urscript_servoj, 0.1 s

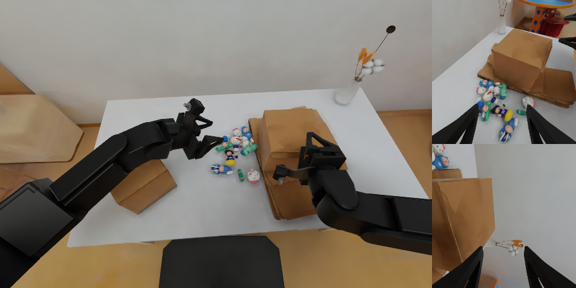R joints -28 53 89 -115 44 -18 70, 460 -207 254, 97 0 -24, 24 3 97, 49. L joints 18 -31 -42 100 37 -21 -29, 503 30 241, 41 -80 -44, -88 -47 3, 59. Torso joints 14. Base. Camera 220 24 672, 50 0 -87, 0 -100 0
servoj([-0.4958, 0.9282, 1.5569, -2.0107, 0.7743, -0.3166, 1.2244]) # right
rq_move(131) # right
servoj([0.3174, -0.5386, -0.7363, 1.7399, 0.6514, -0.3654, -0.5073]) # left
rq_move(105) # left
set_torso([0.014])
set_base([0.000, 0.000, 0.0000])

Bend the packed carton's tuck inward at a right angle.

servoj([-0.4111, 0.8853, 1.5732, -1.8919, 0.8869, -0.4277, 1.2354]) # right
rq_move(128) # right
rq_move(102) # left
set_base([0.000, 0.000, 0.0001])
